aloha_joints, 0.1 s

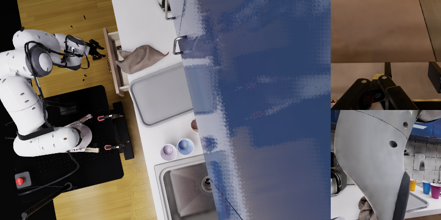R joints 85 53 -10 -110 -65 153 139, 212 532 40, 53 -2 -85, 2 100 -1, 50. Camera 515 -38 1362, 2 6 -100, 97 -23 0
[1.482, 0.922, -0.176, -1.917, -1.132, 2.670, 2.431, 0.57]

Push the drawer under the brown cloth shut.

[1.481, 0.929, -0.177, -1.911, -1.134, 2.675, 2.433, 0.57]
